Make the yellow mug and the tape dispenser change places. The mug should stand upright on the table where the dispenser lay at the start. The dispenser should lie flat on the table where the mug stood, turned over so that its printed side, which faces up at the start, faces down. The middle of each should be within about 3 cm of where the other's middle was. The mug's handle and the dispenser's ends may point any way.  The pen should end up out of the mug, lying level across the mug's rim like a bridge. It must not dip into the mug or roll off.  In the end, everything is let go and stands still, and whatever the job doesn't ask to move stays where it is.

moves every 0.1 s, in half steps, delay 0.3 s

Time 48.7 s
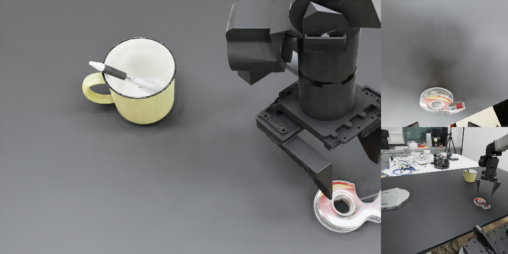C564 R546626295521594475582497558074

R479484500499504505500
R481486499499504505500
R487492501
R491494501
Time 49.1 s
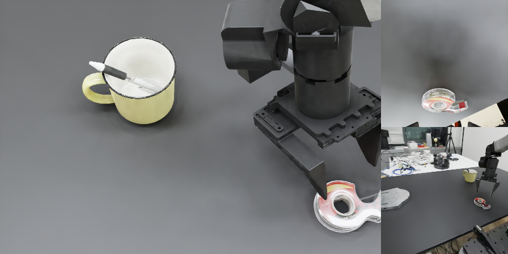C564 R545626294522594473584497554074

R496496500
hold
hold
hold
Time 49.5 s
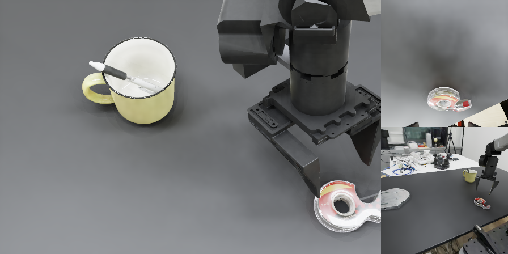C564 R542625294519594472585499553074

R508514491500498500500
R513528479500496500500
R519546473
R527550470499496494500
R525544472499496494500
R523540473499496494500
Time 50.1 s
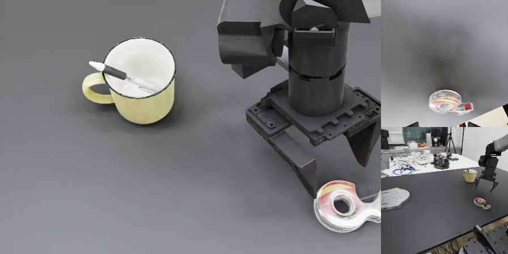C564 R542627294517594472585500552074

R525538476499496494500
R524536477499496494500
R524534477499496494500
R522532478499496494500
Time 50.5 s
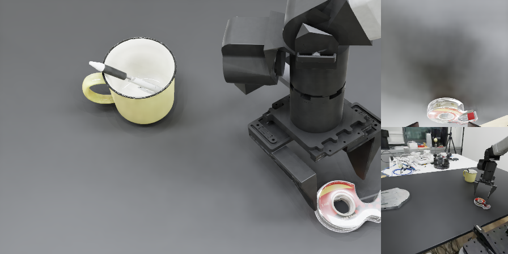C564 R543632292517595472585500553074

R523530480499496494500
R523530480499496494500
R523530480499496494500
R523526480499496494500
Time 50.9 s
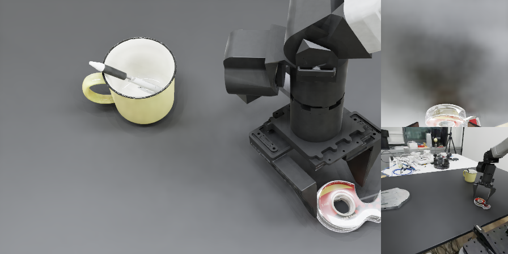C564 R544635291517594472585500553074

R521520481499496494500
R520516483499496494500
R519514484500496496500
R519514484500496496500
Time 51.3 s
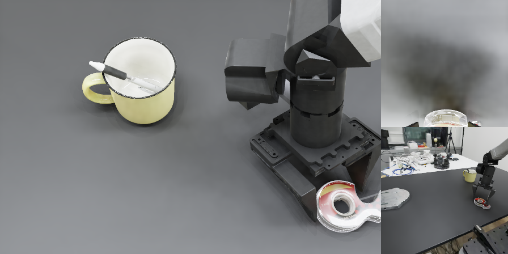C564 R544637290517594472585500553074

R519514484500496496500
R514510487
R506506494
R504504500
hold
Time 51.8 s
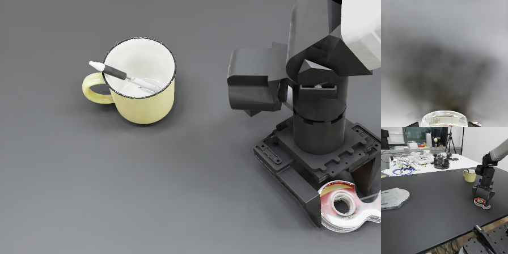C564 R546639289519594472584499554074

hold
hold
hold
R498500501500500500492
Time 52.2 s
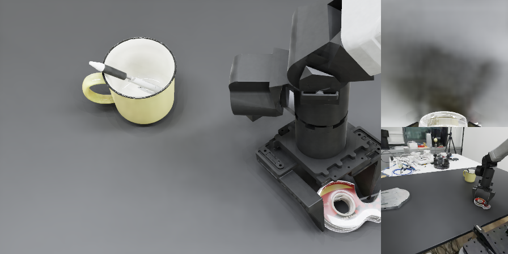C564 R547639288520594472584499554074

R498500501500500500492
R498500501500500500483
R498500501500500500483
R498500501500500500483
R498500501500500500483
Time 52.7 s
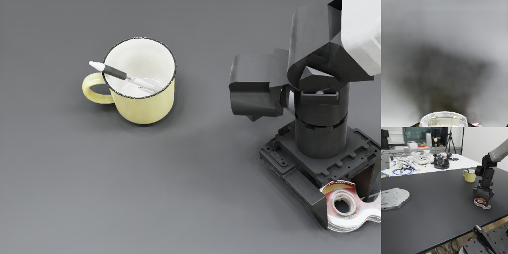C564 R547639288520594472584499554062

R498500501500500500492
R498500501500500500492
R497500502500500500492
hold
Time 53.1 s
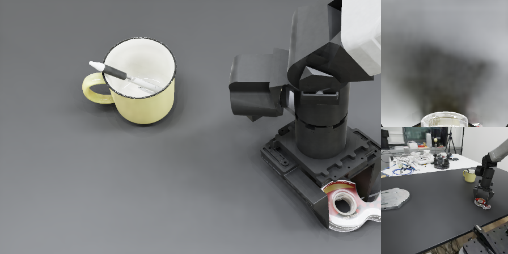C564 R547639288520594472584499554059

R497500502
R497500502
R497500502
R497500502
R497500502
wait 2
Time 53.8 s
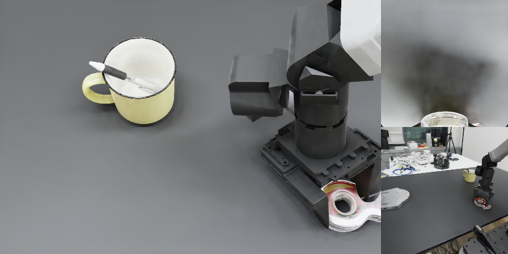C564 R547639288520594472584498554059

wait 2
R499476503504498507490
R498454504505498513490
R500436507514490520490
R500420512523484528490
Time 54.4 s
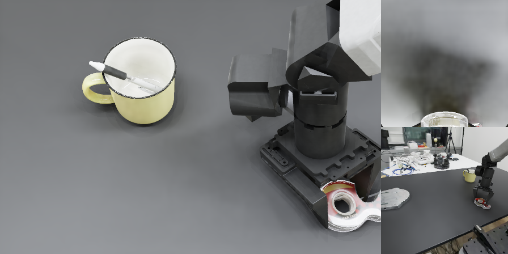C564 R547639288520594471584499554059

R495428524529476534490
R498444532533472536490
R506466545535472533490
R517474553536472530490
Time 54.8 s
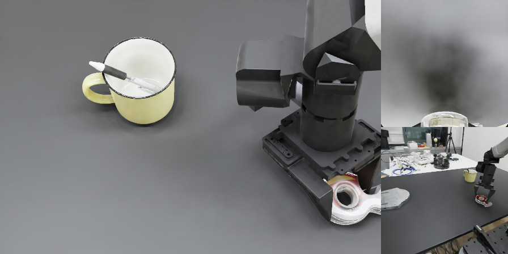C564 R545634290513597478582502557059

R515476558536472530490
R514472559537470532490
R513472562537472532490
R516472563537472532490
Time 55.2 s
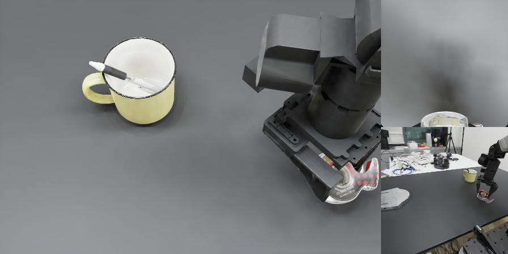C564 R543631296495600495574507567059

R517474564536472530490
R519476568536474530490
R519476565538474529490
R521476564537474527490
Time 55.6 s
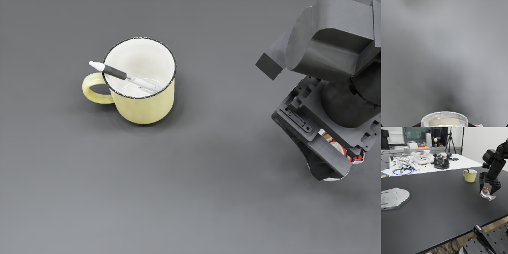C564 R541630303475596510562508578059

R522478561537472527490
R520478562537472527490
R523480559537472527490
R523482556536472525490
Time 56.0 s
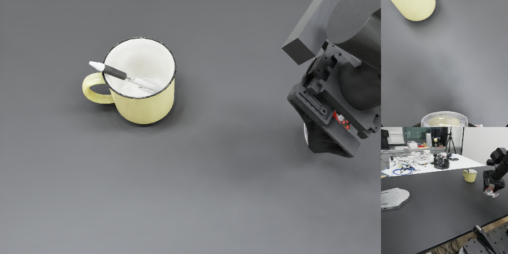C564 R540629313454586521551505586059

R523484551536472525490
R521486548535470524490
R519486544535470524490
R517488541533468525490
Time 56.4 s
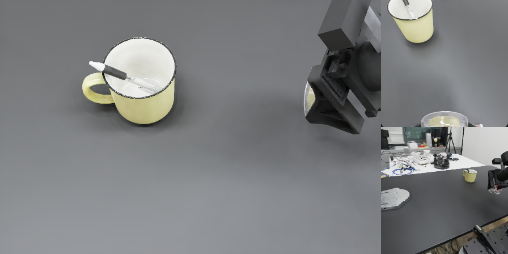C564 R539628324436571531541497591059

R518498536531468521490
R523518524526470513490
R525526504518476503490
R521528492513478502490
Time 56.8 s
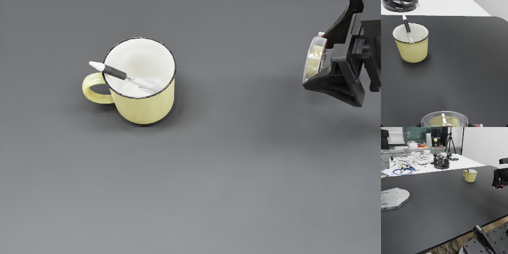C564 R538623335420548535533486594059

R517524490511482503490
R518524492507486500490
R519526489504490500490
R516522488504490500490
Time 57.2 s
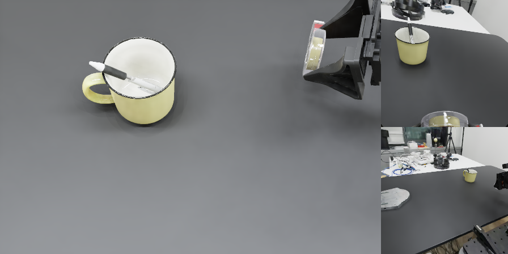C564 R538625339413538532525478594059

R517522490504492500490
R520522491504492500490
R520516491502494499490
R520512491
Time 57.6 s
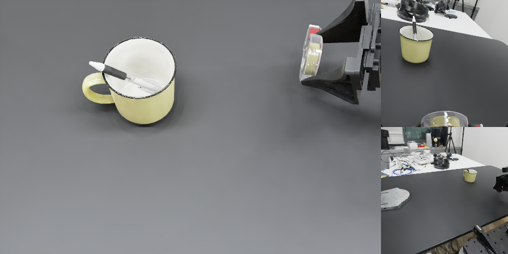C564 R538629339411535529522476595059

R516502491
R514498492
R514498492
R515498494
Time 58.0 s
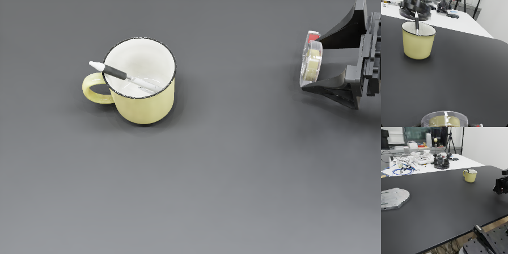C564 R539632338410534528520475595059

R511496496
R504492500
R500488500
R497486502
